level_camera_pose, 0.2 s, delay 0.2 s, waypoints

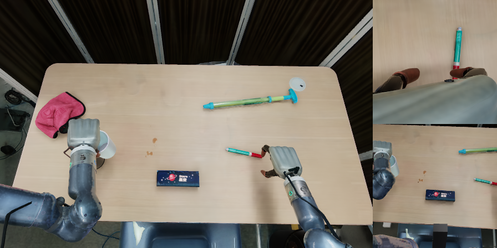R 269 766 151, -45 89 6, 12 -1 99, 46, tips -6 92 122, -15 131 143, -20 84 86, -32 86 70, -46 89 58. L -283 675 202, 0 100 1, -18 -1 98, 75, tips 3 80 132, 16 142 142, 21 81 89, 33 83 70, 50 84 62. Camera 892, 0 93 36, 100 0 0
R567691288455589506512499599046t500500500i500500500m500500500r500500500l500500500 L429669301500600501482499598075t500500500i500500500m500500500r500500500l500500500

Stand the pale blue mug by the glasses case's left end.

R567691288455589506512499599045 L437673295500600500511500599053i500499500
